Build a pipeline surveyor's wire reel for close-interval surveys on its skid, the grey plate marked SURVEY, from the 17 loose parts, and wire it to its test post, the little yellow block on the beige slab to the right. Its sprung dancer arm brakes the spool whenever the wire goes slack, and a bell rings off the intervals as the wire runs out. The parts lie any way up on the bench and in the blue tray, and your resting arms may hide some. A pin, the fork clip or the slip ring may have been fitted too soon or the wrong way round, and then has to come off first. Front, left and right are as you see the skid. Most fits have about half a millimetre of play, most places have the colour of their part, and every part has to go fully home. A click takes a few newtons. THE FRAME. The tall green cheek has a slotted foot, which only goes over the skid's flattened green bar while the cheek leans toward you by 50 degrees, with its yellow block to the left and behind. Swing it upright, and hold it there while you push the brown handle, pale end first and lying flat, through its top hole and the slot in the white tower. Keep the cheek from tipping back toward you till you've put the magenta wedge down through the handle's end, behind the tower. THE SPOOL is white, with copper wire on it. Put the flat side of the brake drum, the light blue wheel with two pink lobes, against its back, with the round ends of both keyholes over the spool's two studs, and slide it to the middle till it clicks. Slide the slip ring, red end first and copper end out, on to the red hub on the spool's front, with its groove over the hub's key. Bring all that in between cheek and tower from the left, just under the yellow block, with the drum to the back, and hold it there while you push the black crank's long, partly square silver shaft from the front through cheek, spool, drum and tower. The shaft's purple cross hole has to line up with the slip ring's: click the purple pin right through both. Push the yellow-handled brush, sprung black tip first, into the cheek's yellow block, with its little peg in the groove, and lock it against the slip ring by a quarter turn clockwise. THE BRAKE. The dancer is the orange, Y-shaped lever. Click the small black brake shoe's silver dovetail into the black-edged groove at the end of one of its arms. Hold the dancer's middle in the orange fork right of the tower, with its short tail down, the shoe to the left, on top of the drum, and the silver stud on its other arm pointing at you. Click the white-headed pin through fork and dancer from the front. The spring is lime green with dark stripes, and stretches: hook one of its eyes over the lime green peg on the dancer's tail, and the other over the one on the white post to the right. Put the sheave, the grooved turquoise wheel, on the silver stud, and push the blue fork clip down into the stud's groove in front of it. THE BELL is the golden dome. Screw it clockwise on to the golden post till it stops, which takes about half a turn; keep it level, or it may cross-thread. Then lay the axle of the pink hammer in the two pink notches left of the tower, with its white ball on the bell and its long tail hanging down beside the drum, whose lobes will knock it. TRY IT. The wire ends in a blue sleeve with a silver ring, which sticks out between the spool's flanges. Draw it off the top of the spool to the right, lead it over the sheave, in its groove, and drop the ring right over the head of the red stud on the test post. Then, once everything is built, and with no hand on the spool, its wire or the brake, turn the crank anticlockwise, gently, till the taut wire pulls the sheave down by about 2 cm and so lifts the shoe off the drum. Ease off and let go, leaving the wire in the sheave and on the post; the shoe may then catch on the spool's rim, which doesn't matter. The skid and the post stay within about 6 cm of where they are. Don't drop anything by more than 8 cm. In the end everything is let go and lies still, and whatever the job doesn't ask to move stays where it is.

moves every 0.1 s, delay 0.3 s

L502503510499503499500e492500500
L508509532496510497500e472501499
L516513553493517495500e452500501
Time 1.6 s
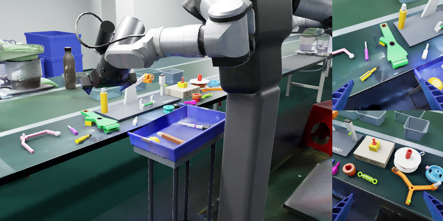C519 R591566649423556529533496594104e674512571 L452570496465558573590501543104e535516424

L521514558491519496500e443496504
L519511547490517499500e448493507
L513507529493511500500e465494507
L506502512497505500500e486497503
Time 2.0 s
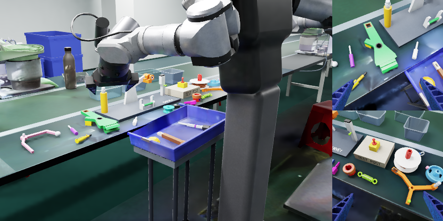C519 R591566649423556529533496594104e674512571 L456575510479566572596499529104e525516424

L502501502
hold
hold
hold
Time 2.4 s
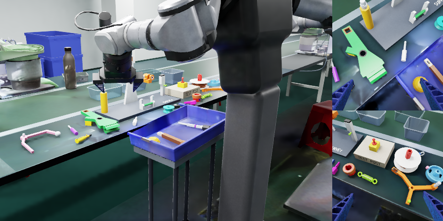C519 R591566649423556529533496594104e674513571 L461577520489572569599500516104e512514426

R493503496499498500500e499502504
R476509486497493499500e498507515
R457515473494487497500e495512528
R446518464494483495500e491515538
R446517460496482493500e488514543
R453514462498483492500e486511543
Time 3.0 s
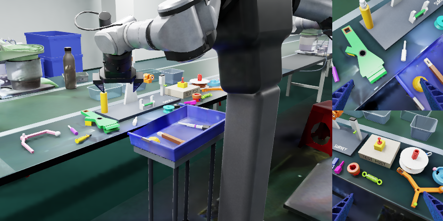C519 R582570644422560520524500597104e672515577 L461577520489572569599500516104e512514426

R462511468501485492500e485507540
R473507477502489493500e487504531
R485503486502494495500e491502519
R494500494501497498500e496500508
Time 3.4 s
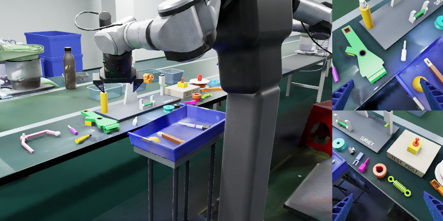C519 R565576631427568502504502600104e669519591 L461577520489572569599500516104e512514426

R498500497
hold
hold
hold
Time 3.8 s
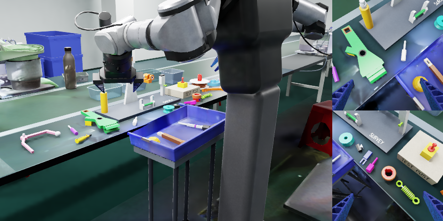C519 R560577626431572498496500600104e665520599 L461577520489572569599500516104e512514426

hold
L499502500500499500500e500502501
L495507499498497498500e498509504
L490514499497495496500e494519508
L485521501496493495500e491527513
L482527503494490494500e487533519
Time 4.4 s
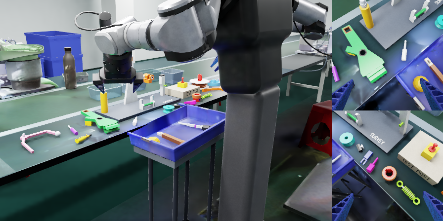C519 R560577626431572497496500600104e665520599 L460578520489572568599500517104e512516426

L481530507492489493500e483537526
L481531512491488492500e480538533
L480530517491486492500e477536539
L481527522490486493500e475533545
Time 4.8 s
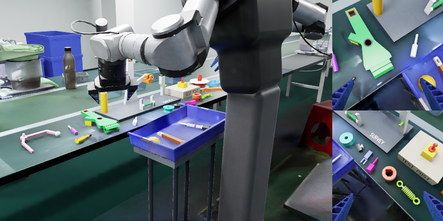C519 R560577626431572497496500600104e665520599 L453589520487580558595494531104e506528435

L483522525489486494500e474528549
L485515528489487496500e475521551
L486509528489488498500e477515550
L488503526490489500500e480509546
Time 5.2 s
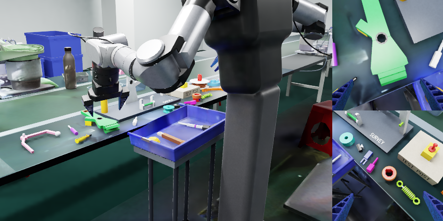C519 R560577626431572497496500600104e665520599 L446600526485589543587491549104e498540449

L490498522492490501500e484504539
L493496517494493501500e489502530
L496497511496496501500e493501519
L499499505e497500508
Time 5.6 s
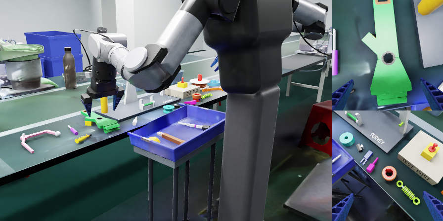C519 R560577626431572497496500600104e665520599 L440603536480595525576499565104e489546468

hold
hold
hold
hold
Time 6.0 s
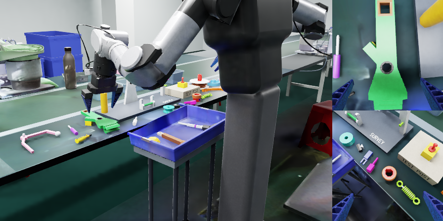C519 R560577626431572497496500600104e665520599 L438602539477595519573503568104e487547475

L500503501500500500481
L499506501500500500481
L499507501501500500471
L499507501500500500480
L498508501500500500479e496495497
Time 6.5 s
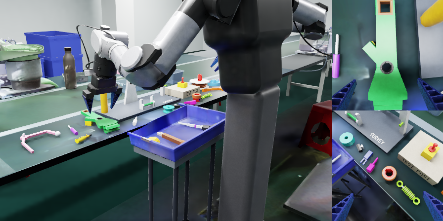C519 R560577626431572497496500600104e665520599 L438603539478596519572503569086e487547475

L498509502500500500488e495495497
L497510500500500500494
L497511502
L497512502
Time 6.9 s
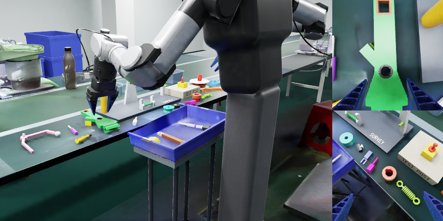C519 R560577626431572497496500600104e665520599 L438606540478596519572503569060e486547475

L497512503
L497512503
L497511503
L499507501
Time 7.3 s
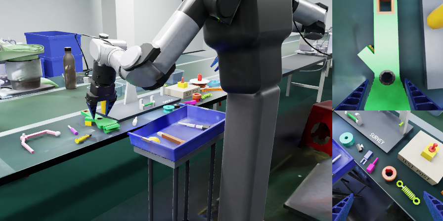C519 R560577626431572497496500600104e665520599 L437611541478596520572503569056e486547476

L499502501500500500460
L499500500500500500460
L500500500500500500460
L500500500500500500460
